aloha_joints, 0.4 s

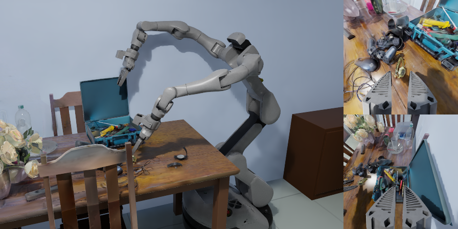R joints 78 -24 -140 -49 144 -65 -9, 719 -265 359, 45 4 -89, 9 -100 0, 25. L joints -33 34 99 -58 -78 44 -16, 733 164 77, 42 -29 -86, -58 -81 0, 63. Camera 1073 1679 850, -33 -88 -34, -94 35 0
[-0.583, 0.600, 1.734, -1.007, -1.360, 0.772, -0.278, 0.53, 1.355, -0.419, -2.448, -0.849, 2.513, -1.130, -0.161, 0.21]

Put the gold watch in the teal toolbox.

[-0.571, 0.546, 1.733, -0.928, -1.350, 0.756, -0.305, 0.53, 1.365, -0.413, -2.460, -0.857, 2.521, -1.121, -0.158, 0.22]
